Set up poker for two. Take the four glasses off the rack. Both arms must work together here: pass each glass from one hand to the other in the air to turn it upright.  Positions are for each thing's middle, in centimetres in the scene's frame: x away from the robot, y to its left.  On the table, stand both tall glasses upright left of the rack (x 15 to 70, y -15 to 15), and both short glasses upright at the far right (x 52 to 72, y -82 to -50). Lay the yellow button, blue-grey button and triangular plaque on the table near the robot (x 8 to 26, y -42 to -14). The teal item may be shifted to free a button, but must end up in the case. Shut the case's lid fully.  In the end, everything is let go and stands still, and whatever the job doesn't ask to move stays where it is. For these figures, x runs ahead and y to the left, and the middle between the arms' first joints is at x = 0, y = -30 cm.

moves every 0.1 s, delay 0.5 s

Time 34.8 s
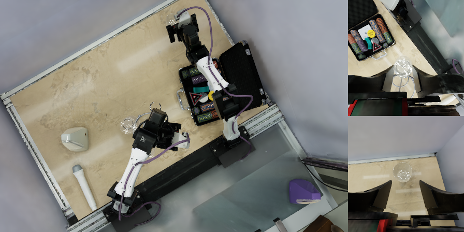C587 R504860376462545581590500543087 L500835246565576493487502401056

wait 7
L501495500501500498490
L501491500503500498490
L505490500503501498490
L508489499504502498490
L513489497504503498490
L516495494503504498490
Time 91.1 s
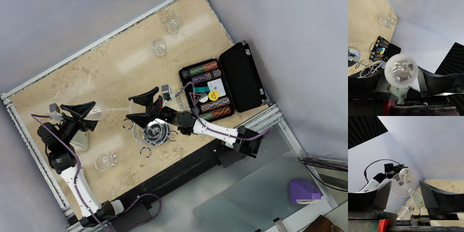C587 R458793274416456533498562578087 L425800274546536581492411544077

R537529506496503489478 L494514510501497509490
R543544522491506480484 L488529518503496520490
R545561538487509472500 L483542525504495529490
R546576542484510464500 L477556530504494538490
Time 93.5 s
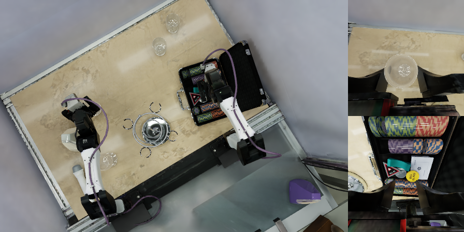C587 R544875298488596526595503532066 L394857282456554571583496555077

R505498500499502498500 L499511502499498505512
R505498500499502498500 L499511502499498504511
R503500499 L499513500498498504500
R502501498 L500513499497498503500
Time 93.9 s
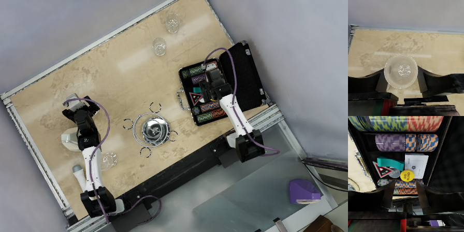C587 R546876298493596525595499533066 L393858284454551573583497555077

L500511499497498502500
L499505499
L503496494501500501500
L507489488
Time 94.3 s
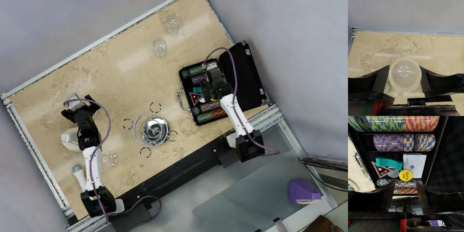C587 R548876298495597525595497532066 L393858285452548573583498556087

L515482479503502500500
L520468473506503501500
L521454471509504502500
L520449472511504502500
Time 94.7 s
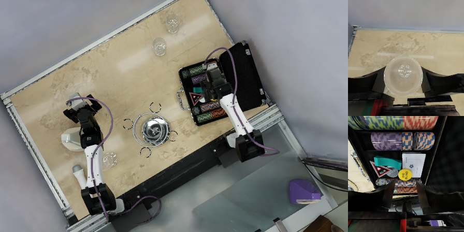C587 R548876298495597525595497532066 L393861284450549571582501557087

L516447478512503502500
L513449482512502502500
L510456488511502501500
L507464490509502501500
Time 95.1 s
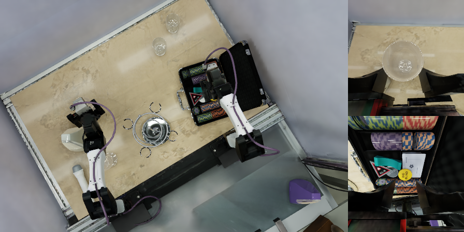C587 R548876298495597525595497532066 L398860277452550572583501555087

L505477493506501500500
L504486495504501500500
L503490497
L503490497
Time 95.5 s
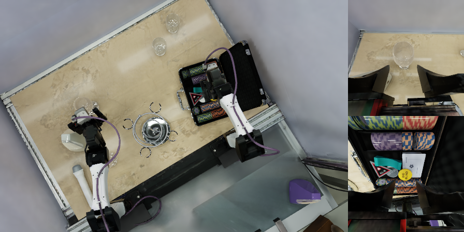C587 R548876298495597525595497531066 L402846272452539578585498553087

L503488498503501499500
L503487498503501499500
L502488498
L502491498
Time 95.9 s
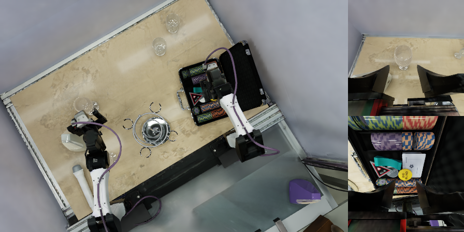C587 R548876298495597525595497531066 L403844270452537579585497553087

L502496499
L502501500
L502503501
L501502501
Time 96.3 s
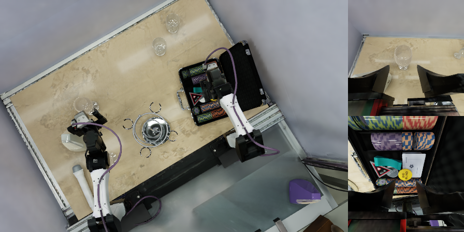C587 R548876298495597525595497531066 L403841270452535580585496553087

L501502501
hold
hold
hold
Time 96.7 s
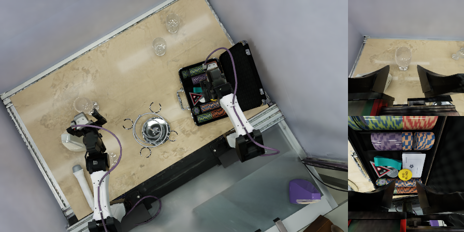C587 R548876298495597525595497531066 L403840270452534581585496553087

hold
L499499501
L499499501
L499499501
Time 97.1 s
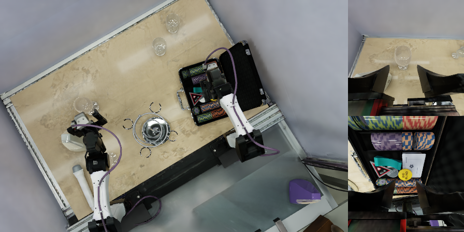C587 R548876298495597525595497531066 L404841269453535581585495552087

hold
hold
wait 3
R501507499497499499500
R501514498493499497500
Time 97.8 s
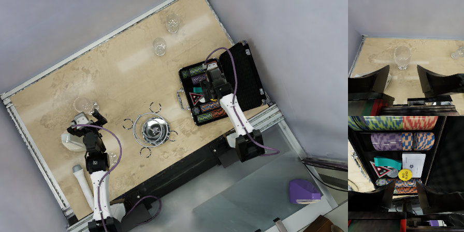C587 R548876298495597525595497531066 L404840270453535581585495552087

R502519498491498496500
R502520498490498496500
R501515500492498497500
R500512502494498497500
R500510504494498498500
R499509505495498498500
R499505505497498499500
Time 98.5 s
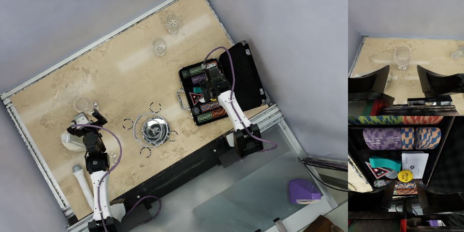C587 R548882297499599516595496531066 L404840270453535581585495552087

R499503504
R499503504
R499503504
R499502504
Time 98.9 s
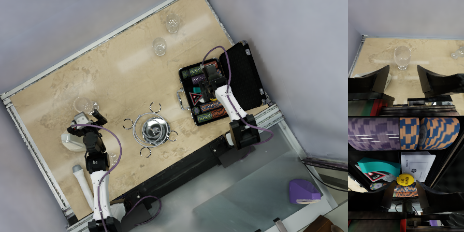C587 R549886296502600507595496532066 L404840270453535581585495552087

R499502505
R499502505
R499503505
R499502506
R499501506
R499501506
R499501506
R499501506501498500478
R499501506501498500478
R498501506501498500484
R497501504500499501495
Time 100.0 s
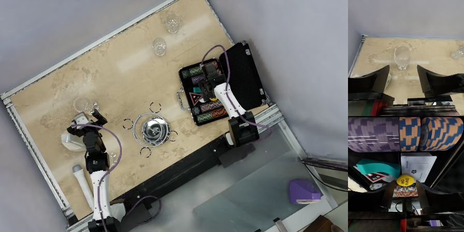C587 R549886296503600506595496532066 L404840270453535581585495552087

R498501504500499501495
R498501503501499501495
R499501502501499501505
R499501502
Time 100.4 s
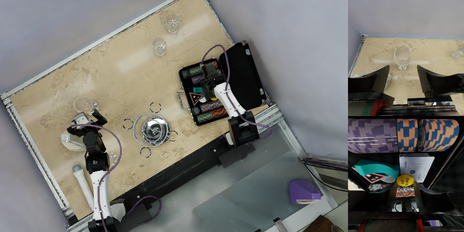C587 R549886297504600506594494532049 L404840270453535581585495552087

R499501502
R499501501
R499501501
R499501501
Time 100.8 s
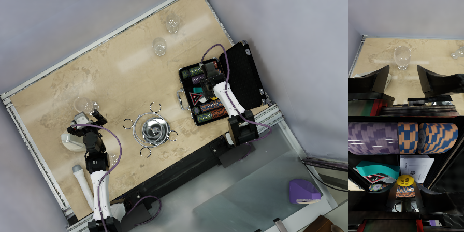C587 R549886297504600506594494533049 L404840270453535581585495552087

R499501501
hold
R499493500504500502500
R499485499508500504500
R498472494514500506500
R499460485518500507500
R487460462512501505500
R473467443505502503500
R468480419496503500500
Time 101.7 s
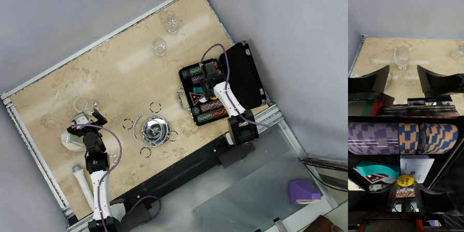C587 R548886298502600508594495533049 L404840270453535581585495552087

R476488405491507496500
R496489400491512494500
R510486401494514493500
R526485410498514493500
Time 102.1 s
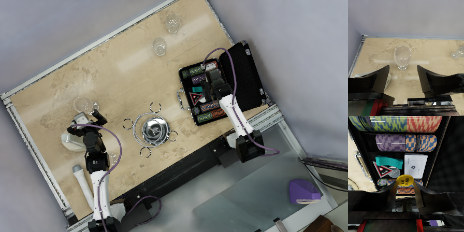C587 R541872295490595529593499536049 L404840270453535581585495552087

R537486421502514492500
R538484440507511494500
R533481457512508496500
R506473468519500501500
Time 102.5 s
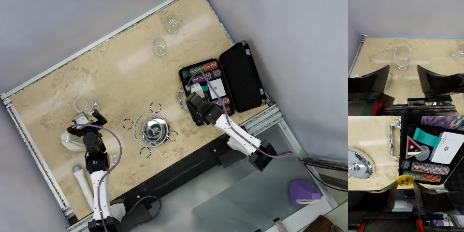C587 R528866267484596523590505543049 L404840270453535581585495552087

R479465474523493506500
R453470476525489508500
R437480478527487507500
R429491477526484507500
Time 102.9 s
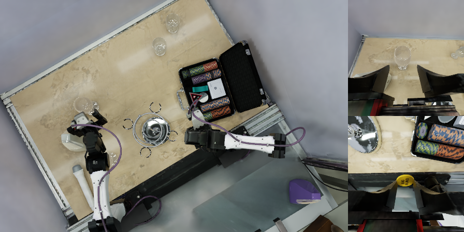C587 R533862240484596521587504549049 L404840270453535581585495552087

R425494473525481509500
R425499468523479509500
R426505466523479508500
R426514469521484507500
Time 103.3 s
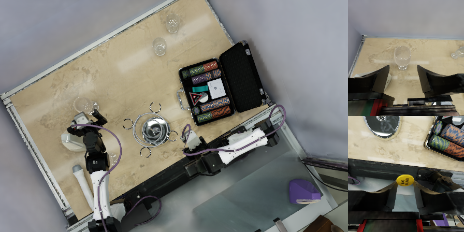C587 R521855225476591533577497564049 L404840270453535581585495552087

R427520473519489507500
R427527489512501507500
R428532504507511507500
R435528528500524507500
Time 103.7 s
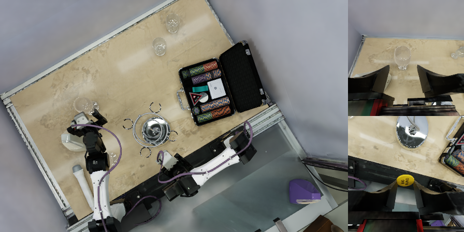C587 R497859211465584541563489576049 L404840270453535581585495552087

R441524549495534507500
R455517559491539507500
R466513557489539506500
R479512544490532505500
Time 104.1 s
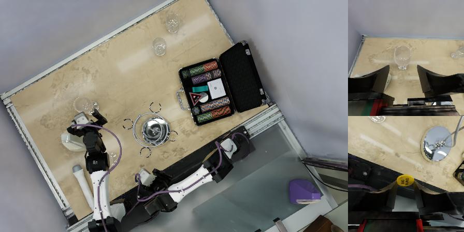C587 R475872199461580546559484579049 L404840270453535581585495552087

R489514533492526503500
R501515518496516500500
R504513507499509500500
R505506501501505500500
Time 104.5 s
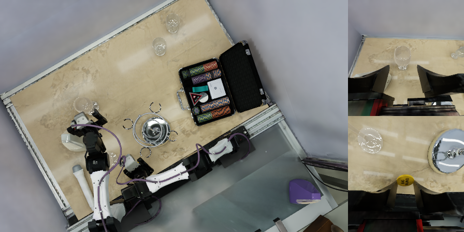C587 R456883215473582550583494555049 L404840270453535581585495552087

R507501502502504500500
R510500504503503498500
R512500505503503497500
R513500505504502496500
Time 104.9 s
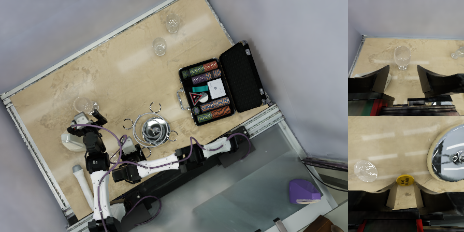C587 R451889224481586548592500538049 L404840270453535581585495552087

R513500505504502496500
R513500506504502496500
R512500505504501496500
R509499505504501497500
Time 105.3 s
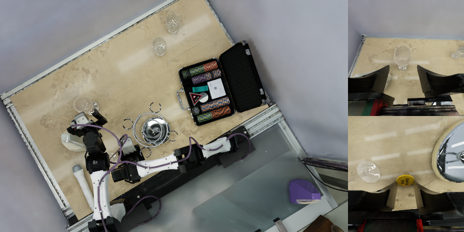C587 R450889223479586546593503537049 L404840270453535581585495552087

R504497503503500499500
R501497503
R499497502
R498497501
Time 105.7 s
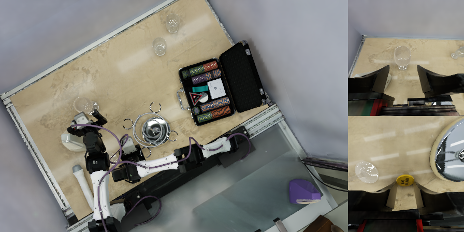C587 R452890223482586547594500535049 L404840270453535581585495552087

R498497500
R498497500
R498497500
R498498499
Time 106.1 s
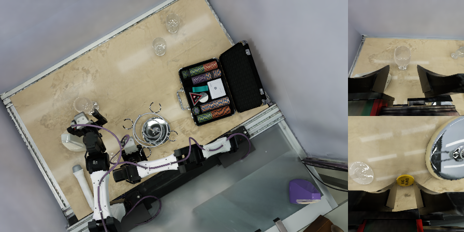C587 R454890224484585549594498535049 L404840270453535581585495552087

R498498499
R498498499
R498498500
R498498499
R498498499
R498498499
R498498500
R498498499
R499498499
R499498500
hold
R499498500500500501514
R500498500500500500514
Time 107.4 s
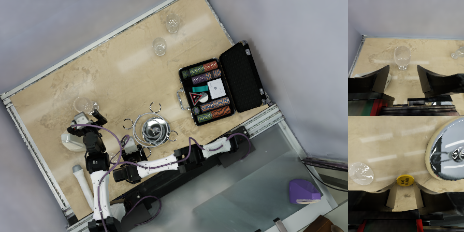C587 R453890224483585550594498535049 L404840270453535581585495552087

R500498500500500500512
hold
hold
hold
hold
